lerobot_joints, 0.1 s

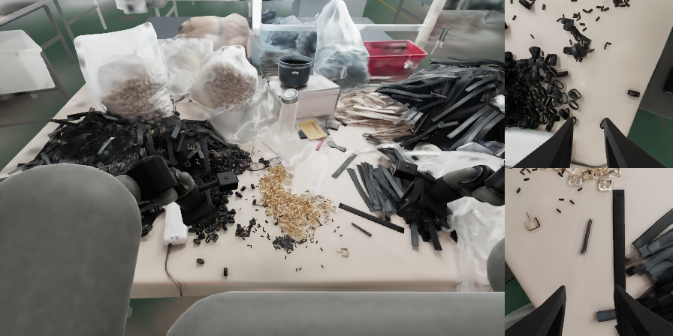R joints 20 78 17 -125 18 34 -58, 442 -334 158, 21 35 -91, 87 -50 1, 40. L joints -9 66 -30 -137 5 55 -47, 412 162 157, 12 -33 -94, -94 -35 0, 26. Torso joints 720. Base. Camera 63 61 690, 70 0 -72, 0 -100 1
{"right_j1.pos": 20.0, "right_j2.pos": 78.4, "right_j3.pos": 17.5, "right_j4.pos": -125.0, "right_j5.pos": 17.9, "right_j6.pos": 34.2, "right_j7.pos": -57.9, "right_grip.pos": 44, "left_j1.pos": -9.3, "left_j2.pos": 66.3, "left_j3.pos": -30.0, "left_j4.pos": -137.2, "left_j5.pos": 4.7, "left_j6.pos": 55.3, "left_j7.pos": -46.5, "left_grip.pos": 29, "t1.pos": 720.0, "forward.pos": 0.0, "left.pos": 0.0, "turn_left.pos": 0.0}

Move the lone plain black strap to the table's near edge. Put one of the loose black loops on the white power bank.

{"right_j1.pos": 20.0, "right_j2.pos": 78.4, "right_j3.pos": 17.5, "right_j4.pos": -125.0, "right_j5.pos": 17.9, "right_j6.pos": 34.2, "right_j7.pos": -57.9, "right_grip.pos": 44, "left_j1.pos": -9.3, "left_j2.pos": 66.3, "left_j3.pos": -30.0, "left_j4.pos": -137.2, "left_j5.pos": 4.7, "left_j6.pos": 55.3, "left_j7.pos": -46.5, "left_grip.pos": 29, "t1.pos": 720.0, "forward.pos": 9.9, "left.pos": 0.7, "turn_left.pos": 0.0}
